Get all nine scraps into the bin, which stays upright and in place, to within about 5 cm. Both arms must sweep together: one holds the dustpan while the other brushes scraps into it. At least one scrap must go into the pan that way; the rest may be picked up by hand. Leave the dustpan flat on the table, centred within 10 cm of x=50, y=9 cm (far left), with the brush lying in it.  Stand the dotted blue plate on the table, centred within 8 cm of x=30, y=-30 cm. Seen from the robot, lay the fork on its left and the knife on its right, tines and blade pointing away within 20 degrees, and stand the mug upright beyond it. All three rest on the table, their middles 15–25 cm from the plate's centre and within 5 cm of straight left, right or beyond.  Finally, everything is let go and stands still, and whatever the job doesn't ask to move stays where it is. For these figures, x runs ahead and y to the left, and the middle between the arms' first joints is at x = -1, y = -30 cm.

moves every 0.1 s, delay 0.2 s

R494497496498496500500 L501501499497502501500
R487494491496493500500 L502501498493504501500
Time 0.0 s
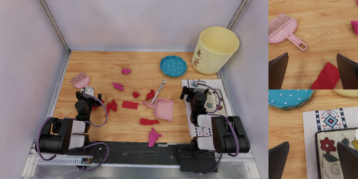C560 R583721377512528595599502487090 L430720374504519598599513494089

R479490486493488499500 L503501497490506502500
R473486483492485499500 L504498498489508503500
R467489481489482498500 L504500499486509504500
R464490480487480498500 L504505497483510505500
R461491476485477497494 L505508494480512505495
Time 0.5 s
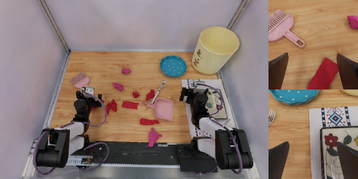C560 R579718373504532595600502495090 L431720372508526596598513488089

R459492472483475496494 L505508493478513505495
R452493466481470494493 L506507491477514505494
R447494461480466492500 L508505490476516506500
R438499453478459489494 L508506487474517506495
R434504446477454486500 L508508485472518506500
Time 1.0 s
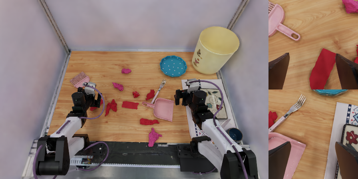C560 R564712365479545587597501523083 L432722371517547586596513474084

R431512442477451483494 L507509483471518506495
R433518441479450481500 L507508481471518506500
R439526444482453479494 L507507481473518505495
R445526448486456480500 L506504482475517505500
R455522458491463483500 L507503483478515504500
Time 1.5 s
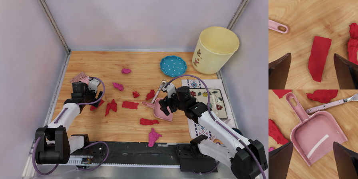C560 R536715347448570549568499573075 L435724368526573563588509453078

R459514467495467487500 L507501484480514503500
R467509477497474490500 L506499488487510501500
R473507482498479492500 L506497491492508500500
R483501490499487496500 L506496494496506499500
R490497495500492498500 L506494497498505498500
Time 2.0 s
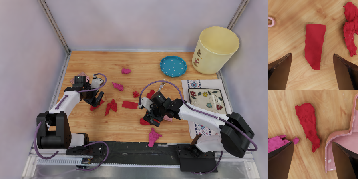C560 R520726332451586515530501595072 L435727364528587540581501442076

R495494499501496500500 L506493501500504498500
R496493500 L506492502500504498500
R496493500 L505493503501503498500
R495493500 L504496502
R496493500 L502499499
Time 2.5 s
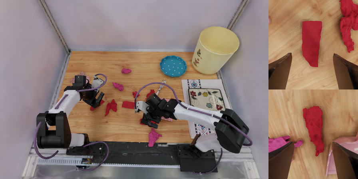C560 R517727330453588511523500597072 L435726363529588537580499439076

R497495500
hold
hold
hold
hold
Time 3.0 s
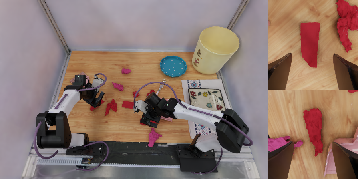C560 R516725331453587511521500598072 L436725363531588537578498438076

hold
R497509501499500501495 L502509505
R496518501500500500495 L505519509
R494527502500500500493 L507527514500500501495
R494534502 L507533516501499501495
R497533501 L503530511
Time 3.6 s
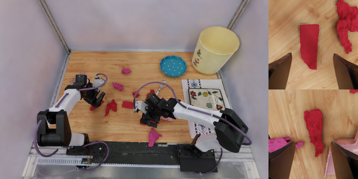C560 R516727331453587510521500598067 L437727364532588536577498437075

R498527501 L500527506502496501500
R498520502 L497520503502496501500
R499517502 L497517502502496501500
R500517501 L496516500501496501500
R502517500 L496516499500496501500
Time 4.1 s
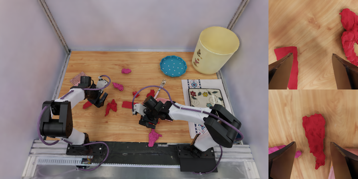C560 R514735331453588509520501598064 L440736367533588536576498436071

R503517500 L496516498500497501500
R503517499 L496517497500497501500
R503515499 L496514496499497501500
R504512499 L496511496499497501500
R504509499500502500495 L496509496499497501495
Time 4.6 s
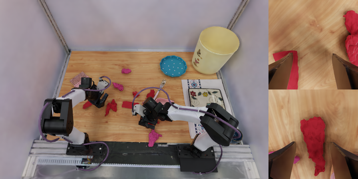C560 R514739331452587510520500598064 L440739368533587537577498436071

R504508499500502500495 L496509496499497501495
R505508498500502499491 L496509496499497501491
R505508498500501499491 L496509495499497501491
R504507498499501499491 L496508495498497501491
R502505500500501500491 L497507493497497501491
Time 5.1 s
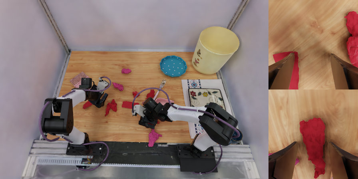C560 R513739331452587510520500598058 L440739368533587537577499436066

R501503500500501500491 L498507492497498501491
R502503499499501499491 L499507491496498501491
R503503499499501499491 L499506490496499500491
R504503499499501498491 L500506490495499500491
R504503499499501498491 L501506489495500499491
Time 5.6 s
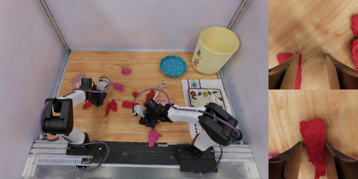C560 R513740331451586510520500598040 L439740370531586541578502438049

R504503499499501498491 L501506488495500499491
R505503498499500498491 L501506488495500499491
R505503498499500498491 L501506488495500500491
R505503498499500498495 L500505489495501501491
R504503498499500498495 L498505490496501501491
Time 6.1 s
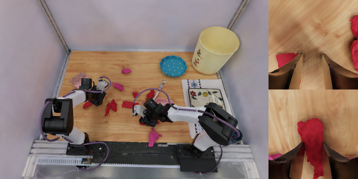C560 R513740331451586511521499598032 L439740370531586541579501438036

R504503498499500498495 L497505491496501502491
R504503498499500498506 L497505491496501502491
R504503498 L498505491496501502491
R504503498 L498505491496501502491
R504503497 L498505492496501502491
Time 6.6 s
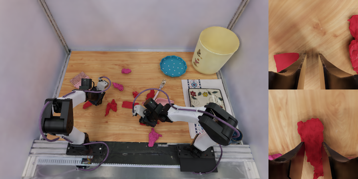C560 R513740331451586511521499598032 L439740369532586540579499439021

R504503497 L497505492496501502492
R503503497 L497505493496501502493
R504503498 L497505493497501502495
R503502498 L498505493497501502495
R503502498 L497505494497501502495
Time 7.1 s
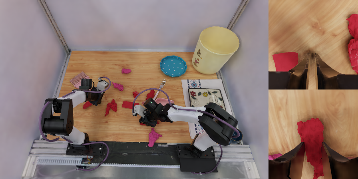C560 R513740331451586511521499598032 L440740369533586540579499438008

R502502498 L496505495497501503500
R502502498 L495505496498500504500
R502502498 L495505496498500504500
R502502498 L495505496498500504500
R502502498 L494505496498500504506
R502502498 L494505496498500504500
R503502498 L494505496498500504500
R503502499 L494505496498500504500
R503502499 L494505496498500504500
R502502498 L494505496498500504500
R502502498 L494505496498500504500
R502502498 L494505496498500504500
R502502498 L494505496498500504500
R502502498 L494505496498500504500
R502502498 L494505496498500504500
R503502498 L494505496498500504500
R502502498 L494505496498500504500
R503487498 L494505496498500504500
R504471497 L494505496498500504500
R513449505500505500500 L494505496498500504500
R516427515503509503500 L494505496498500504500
